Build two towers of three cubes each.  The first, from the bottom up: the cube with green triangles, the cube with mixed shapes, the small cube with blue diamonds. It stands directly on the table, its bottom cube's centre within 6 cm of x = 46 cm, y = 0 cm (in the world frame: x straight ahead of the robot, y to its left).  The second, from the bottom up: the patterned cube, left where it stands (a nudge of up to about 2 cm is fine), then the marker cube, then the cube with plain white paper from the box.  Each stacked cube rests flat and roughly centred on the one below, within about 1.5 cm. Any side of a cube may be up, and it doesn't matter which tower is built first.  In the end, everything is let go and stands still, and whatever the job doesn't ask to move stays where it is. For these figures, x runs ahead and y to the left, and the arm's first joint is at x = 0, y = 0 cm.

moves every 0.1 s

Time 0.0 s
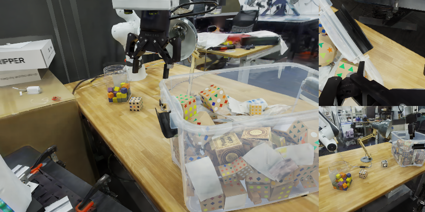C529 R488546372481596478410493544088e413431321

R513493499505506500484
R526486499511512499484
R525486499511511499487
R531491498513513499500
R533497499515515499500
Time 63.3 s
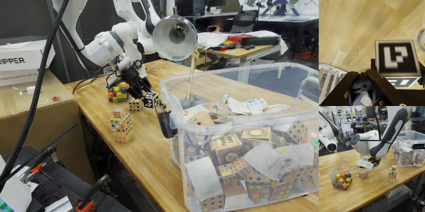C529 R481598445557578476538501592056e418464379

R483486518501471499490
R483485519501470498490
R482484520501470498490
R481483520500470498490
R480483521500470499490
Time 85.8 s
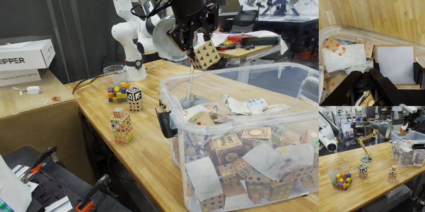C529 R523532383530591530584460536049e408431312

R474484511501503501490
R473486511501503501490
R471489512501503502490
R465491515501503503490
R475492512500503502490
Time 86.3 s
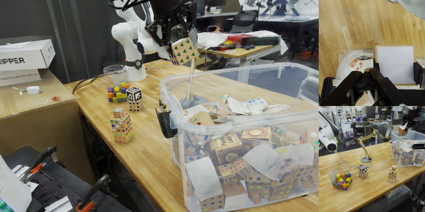C529 R509530388524592532587465535049e402431307

R474494514501504501490
R473497515501504502490
R467500519501504503490
R476498516501504502490
R475500518502504502490
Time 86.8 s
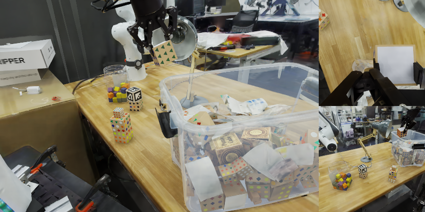C529 R497532393520593532589469533049e397431305

R473502520503504502490e495501494
R467505524503504503490e496501495
R476502521503504502490
R476502522504504502490
R475503524504504502490
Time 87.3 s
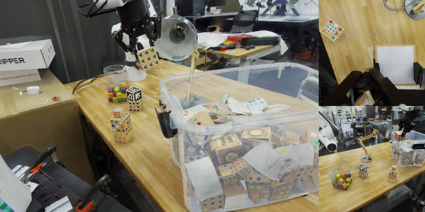C529 R484536399514593533591475532049e396431303

R471505528504504502490
R479502524504504500490
R480503527504504500490
R480505530505505501490
R477507535505505502490
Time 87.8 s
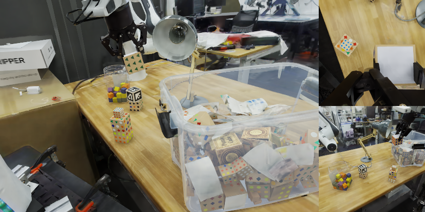C529 R472541406509593535593479531049e396431304

R485505531504504501490
R488508535504504502490
R490511540504505502490
R489514546504505503490
R495511541503505502490
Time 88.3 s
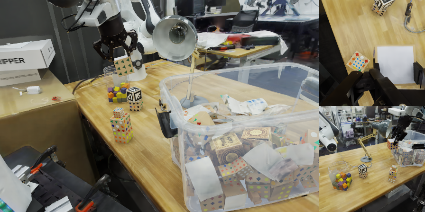C529 R463545415504593537594484529049e399431308

R499511545503505502490
R502512550503505502490
R501514557504505503490
R504511549503504502490
R507513551503503502490
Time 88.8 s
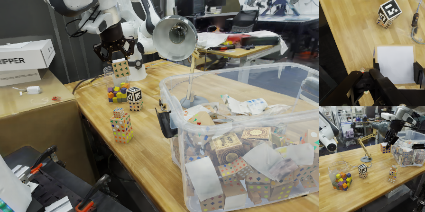C529 R458551426499592539596490525049e405431319

R510514554503503501490
R511516559503502502490
R512513550503502500490
R512516552503502501490
R512517554503502501490
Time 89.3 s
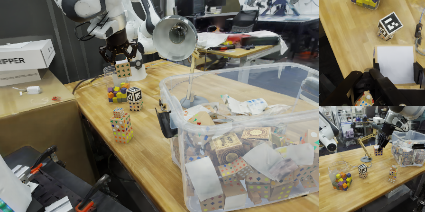C529 R457555439495591541597495523049e410433332

R511518560503502502490
R511515551503501501490
R510518552503501501490
R509519554503501502490
R508521558503502503490
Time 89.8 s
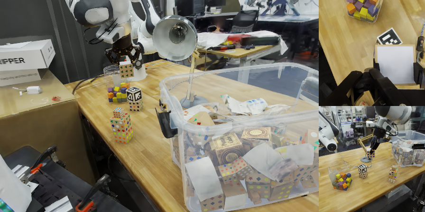C529 R458560453492590543598498522049e414437345

R508518549503501502490
R508526544502501502490
R507533540
R507536538502501501490
R508529532
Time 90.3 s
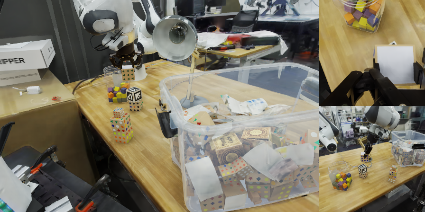C529 R457569464489589544598502521049e417443356

R510528526503501499490
R511525521503502499490
R511524518503502498490
R511520517502502498490
R510518515502501498490
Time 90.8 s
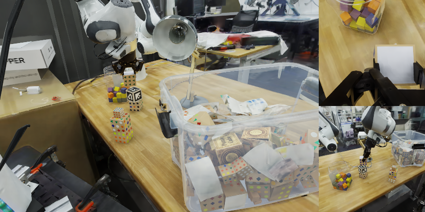C529 R457577467488589544598502521049e420447362

R509515515502501498490
R509514514502502498490
R509514513502502498490
R509513512502502498490
R509513512502502499490
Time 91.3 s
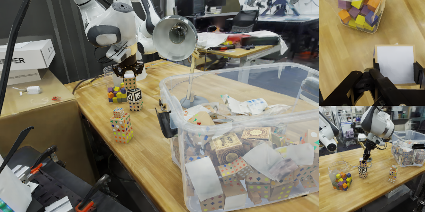C529 R457580467488589544598502522049e421449364

R510513512502502499490
R510511512502502498490
R510509512502502498490
R509507512502502498490
R508505512503501498490
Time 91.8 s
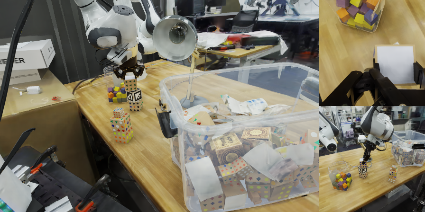C529 R457582467488589544598502521049e422450365

R508505512503501498490
R508505512502502498490
R508505510
R505504507
R503502504
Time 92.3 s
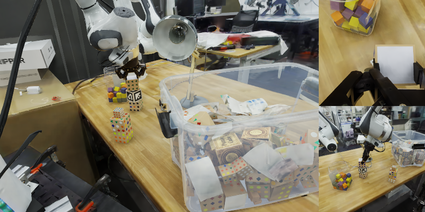C529 R459583470490589546598500520049e423452366

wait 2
R499498499
R499499498
R498499498
R499499498
R499499498
R499499498
R499499498
R499499498
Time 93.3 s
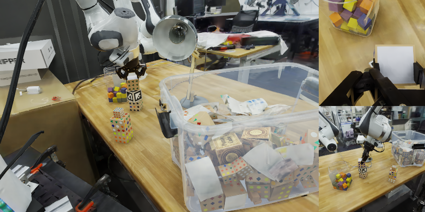C529 R459584471491588546598500520049e424453367

R499501497
R499503496
R499503496
R499503497
R500502498500499500539
R500502498500499500539
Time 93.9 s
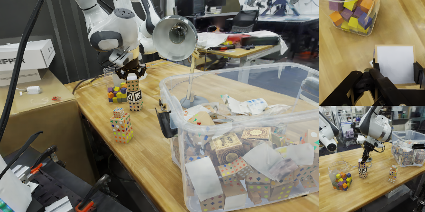C529 R459584470491589546598500520053e424453367

R500502498500499500539
R500502498500499500531
R502487491500499500522
R503472483500499500514
R504458476500499500505
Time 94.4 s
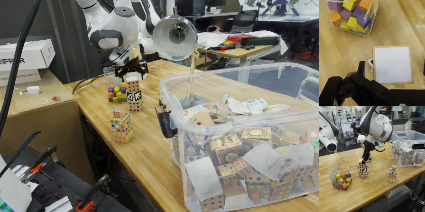C529 R461581469491588546598499519087e423451364

R503448470
R501444467
R499444465
R496460472
R494476479
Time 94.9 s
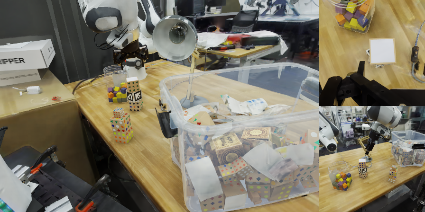C529 R463564461492588547598498520087e419441352

R493490486
R495498491
R496500494
R497499496
R498498497
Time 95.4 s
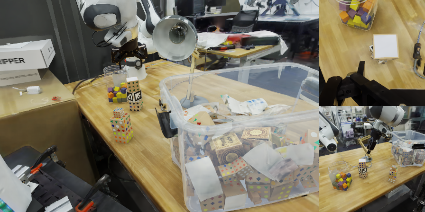C529 R462563459491588546598500520087e418440350

R498497499
R498497500
R498498500
hold
hold
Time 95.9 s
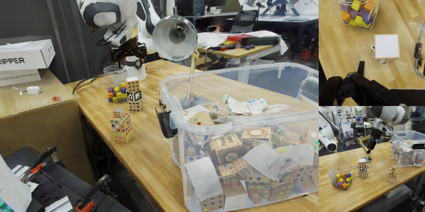C529 R461562458490588546598501520087e417439349

hold
hold
hold
hold
hold
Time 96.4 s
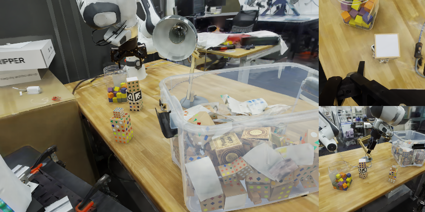C529 R461562458490589545598501520087e417439349

hold
hold
hold
hold
hold
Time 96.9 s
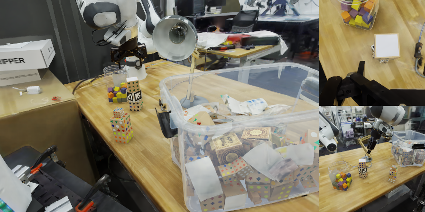C529 R461562458490589545598501520087e417439349

hold
hold
hold
hold
hold
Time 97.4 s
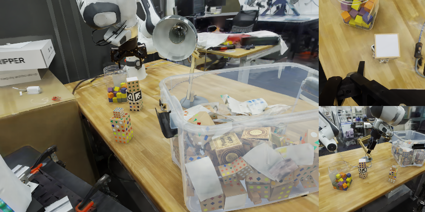C529 R461562458490589545598501520087e417439349

done
